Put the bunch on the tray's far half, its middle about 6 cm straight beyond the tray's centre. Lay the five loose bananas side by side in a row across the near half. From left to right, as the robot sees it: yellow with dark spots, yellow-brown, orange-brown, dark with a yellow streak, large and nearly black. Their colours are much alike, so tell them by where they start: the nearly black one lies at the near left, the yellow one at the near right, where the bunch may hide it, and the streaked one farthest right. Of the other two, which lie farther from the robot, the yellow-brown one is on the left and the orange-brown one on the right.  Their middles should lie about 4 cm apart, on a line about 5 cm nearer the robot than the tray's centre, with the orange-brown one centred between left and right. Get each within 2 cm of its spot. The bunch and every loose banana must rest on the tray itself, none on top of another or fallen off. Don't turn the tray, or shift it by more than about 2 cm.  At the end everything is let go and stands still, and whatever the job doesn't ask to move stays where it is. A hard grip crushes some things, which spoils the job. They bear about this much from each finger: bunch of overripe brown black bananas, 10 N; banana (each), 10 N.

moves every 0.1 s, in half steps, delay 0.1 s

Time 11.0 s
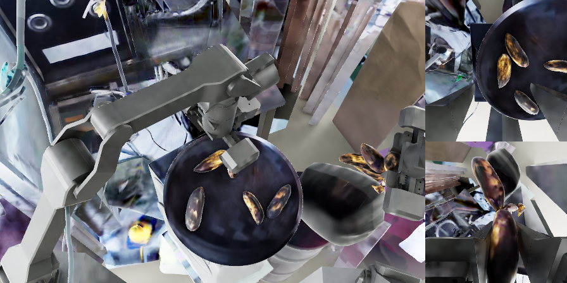C563 R581668325487595529473525407026 L500680342494600503559506419080

L503528495
L501526494500500500491
L501526496500500500494
L501526496500500500484
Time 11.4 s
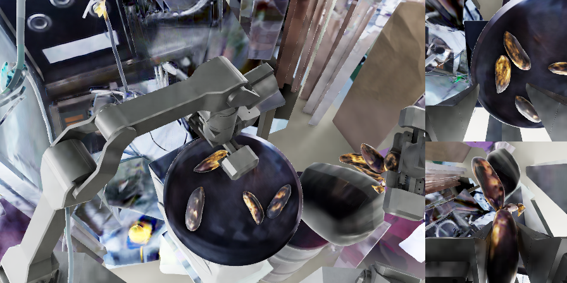C563 R581668325487595529473525407026 L500686342494600503558506419065

L501528498500500500489
L500528498500500500490
L500530498
L496528501500500500494
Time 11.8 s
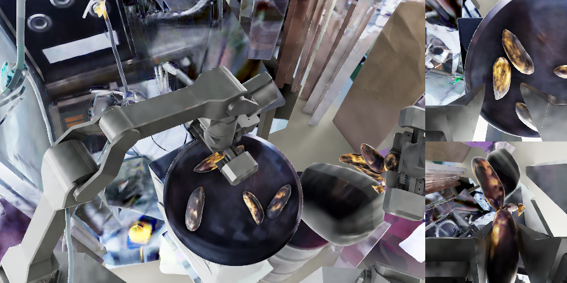C563 R581668325487595529473525407026 L500691341494600503558506419047

L498530500
L498528499499500502495
L498528500
L498520500500500500490
